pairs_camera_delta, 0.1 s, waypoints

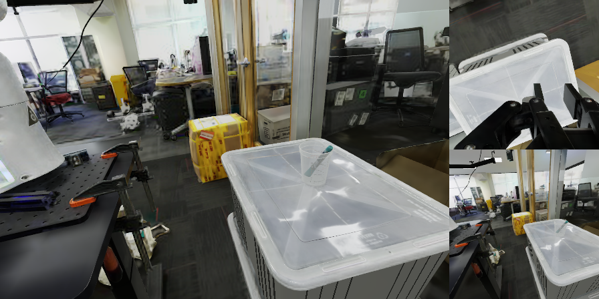R -76 -334 476, 10 84 54, 11 -55 83, 30. Camera 380, -9 -91 -41

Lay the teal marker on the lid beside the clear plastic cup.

position x=+85 y=+43 z=+18 rotation rx=-3.1 ry=+10.2 rz=+2.5 grip=+1
